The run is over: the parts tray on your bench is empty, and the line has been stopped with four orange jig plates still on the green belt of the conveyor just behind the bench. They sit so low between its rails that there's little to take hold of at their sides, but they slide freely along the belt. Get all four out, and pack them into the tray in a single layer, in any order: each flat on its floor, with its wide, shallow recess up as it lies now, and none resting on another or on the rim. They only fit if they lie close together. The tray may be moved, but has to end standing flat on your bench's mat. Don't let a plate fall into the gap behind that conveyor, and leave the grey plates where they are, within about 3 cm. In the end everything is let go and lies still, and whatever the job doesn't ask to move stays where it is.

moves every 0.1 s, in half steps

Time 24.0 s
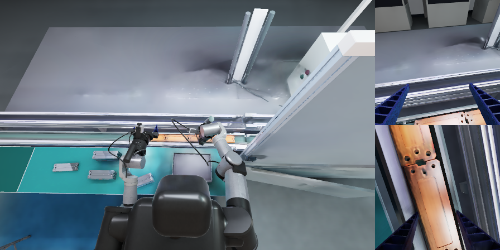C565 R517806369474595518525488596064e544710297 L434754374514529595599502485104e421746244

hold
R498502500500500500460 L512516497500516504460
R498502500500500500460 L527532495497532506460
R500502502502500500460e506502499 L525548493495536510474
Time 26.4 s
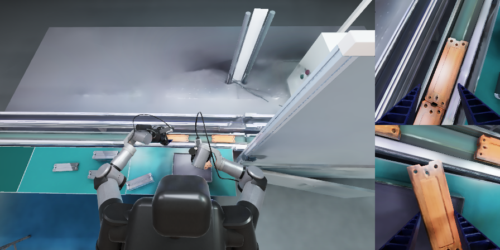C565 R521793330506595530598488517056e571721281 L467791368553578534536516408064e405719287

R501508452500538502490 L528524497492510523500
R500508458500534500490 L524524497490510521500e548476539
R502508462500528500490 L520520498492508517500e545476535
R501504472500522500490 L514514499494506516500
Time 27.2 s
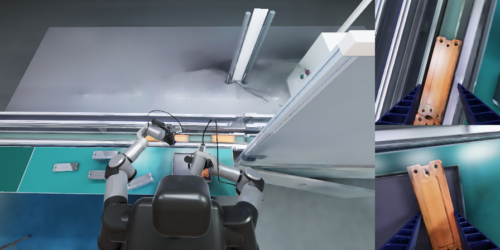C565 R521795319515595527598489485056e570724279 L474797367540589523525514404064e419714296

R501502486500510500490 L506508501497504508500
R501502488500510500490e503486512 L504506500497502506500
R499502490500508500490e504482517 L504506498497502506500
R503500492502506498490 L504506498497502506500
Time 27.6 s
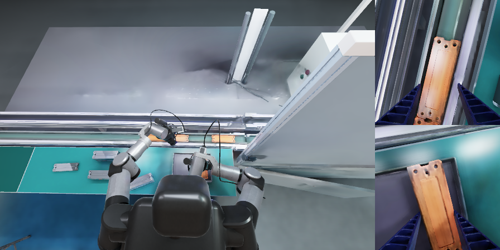C565 R521795316516595526597489479056e570723280 L475798367537591521523513403064e424713297

R501500492 L504504500
R502502496
Re501490510
Re501490510
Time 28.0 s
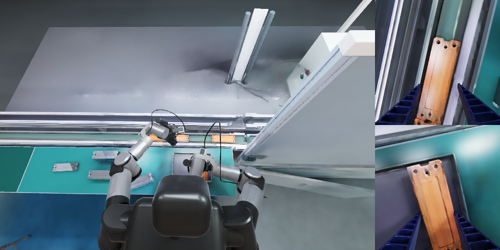C565 R521796315517595526597489477056e570722281 L475799367536591520523512403064e425712297

R502498502
hold
hold
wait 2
R506500501 L500504500
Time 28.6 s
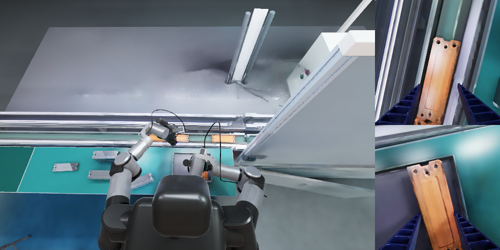C565 R522795316517595526597489477056e570722281 L475799367536591520522512403064e425712297

R510502499 L500506500
R512504499 L500506502
R506504497e507480513
R506504497e508476517 L502502502
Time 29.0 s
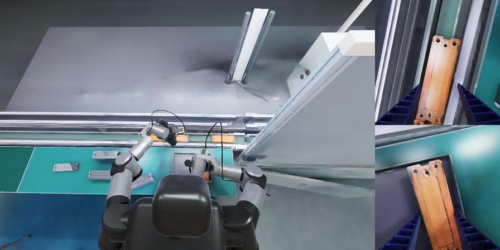C565 R523796315517595526597489477056e572720282 L475800367536591520522512403064e426713297

R510500503 L502502502
R512502499 L502504502
R510506499 L502504502
R506510497 L504504502
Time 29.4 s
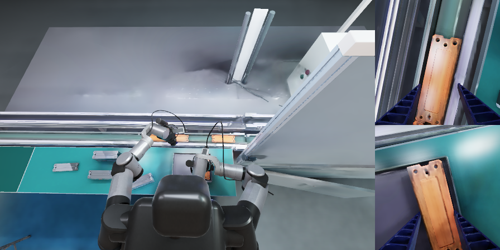C565 R525796315517595526597489477056e574718283 L475801367536591520522512403064e427713297

R506510497e503486510 L504504504
R506512499e501484512 L502504504
R504510502 L502502504
R502512500 L502502502
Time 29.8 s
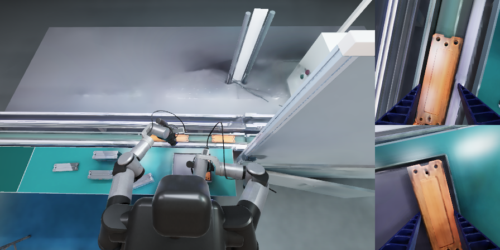C565 R526799315517595526597489478056e574716284 L475802367536591520522512403064e429713298

R500508500 L504500502
R500508498 L502502502e508490505
R500512498 L502504502e512490505
R502512498 L493506505
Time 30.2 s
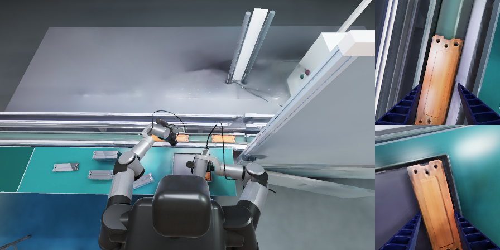C565 R526800315517595526597489477056e574717284 L475803367536591520522512403064e430712298

R502510498e497494508 L498506504
R500508500e497492510 L504506502
R502504502 L502506502
L502506502
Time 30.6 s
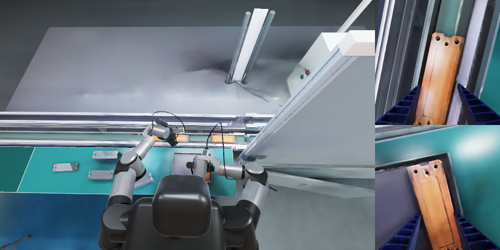C565 R526801315517595526597489478056e574716284 L475805368536591520522513403064e432712298

L502504502
L502506500
L500500500
L500500500
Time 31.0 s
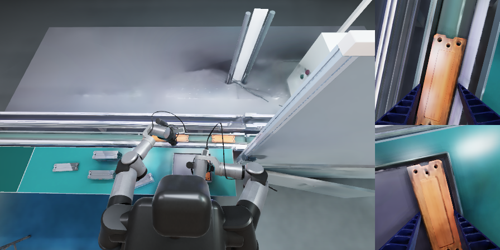C565 R526801315517595526597489478056e574716284 L475805368536591520522513403064e433712298

hold
hold
hold
hold
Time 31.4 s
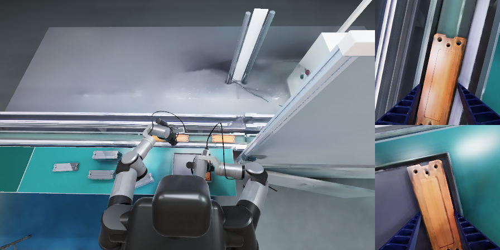C565 R526801315517595526597489478056e574716284 L475805368536591520522513403064e433712298

R500500500500500500514 L500500500500500500460
L500502500500500500460
L500502500500500500460
R502500498500500500492 L500502500500500500460
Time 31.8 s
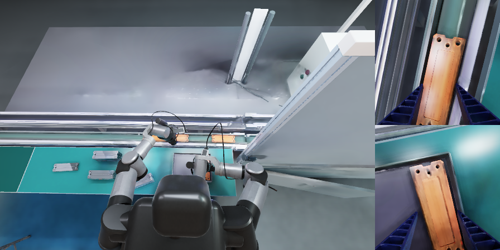C565 R525801315517595526597489478067e574716285 L475805368536591520522513403056e433712298

R506470503500504500500 L500476496500500500460
R507440509500506500500 L499448492
R516448538506518505505 L506446479502486500490
R528472557507530507505 L514460463502472500490
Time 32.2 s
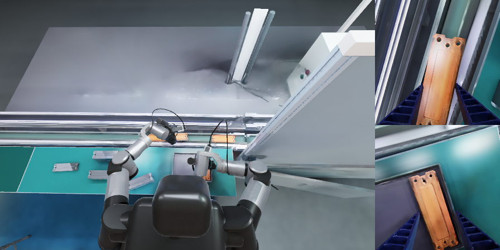C565 R529793319518595526594491468062e576712286 L474797366533591524533512406056e421710298

R524490539504522504500 L518482466502486498490
R517494530504518504500 L515488467502484498490
R521496534504522504500e505486507 L508488463502468500490
R529494545506526505500e505484507 L515488451500468500490
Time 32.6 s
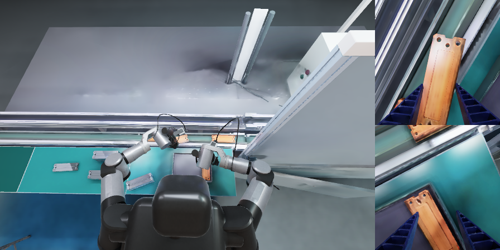C565 R534792327520595525588494453063e578710286 L476794358528591530551513415056e413711295

R527492547506526505500 L517486452500468498490
R526494545504526504500 L513488453502466498490
R525494547506526505500 L513490453502466500490
R526496545506526505500 L515490451500466500490
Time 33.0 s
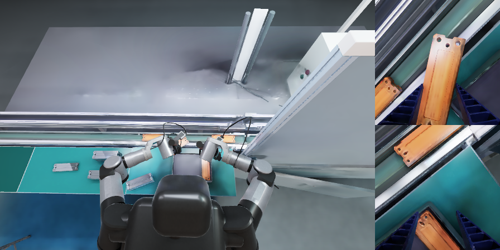C565 R540791335522595524578498437063e578709287 L477793349518591537573513433056e412714293

R526498545506526505500 L517490453500464498490
R526500545506526505500 L515494453500464498490
R524500545505526507500 L513496455502466498490
R524502545503526506500 L513496455502464498490
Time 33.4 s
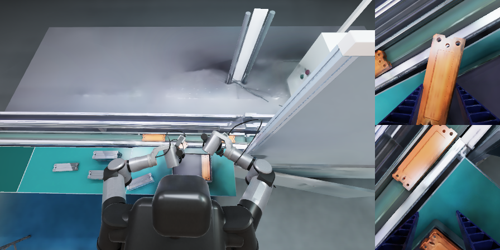C565 R545791344523595523565503424063e577708288 L479792340507591541589513456056e415719290

R526504545504526504500 L513498453500464500490
R526508545506528505500 L515502453500464500490
R526510545506528505500 L513504455500464498490
R526514545506526505500 L511506453500464498490
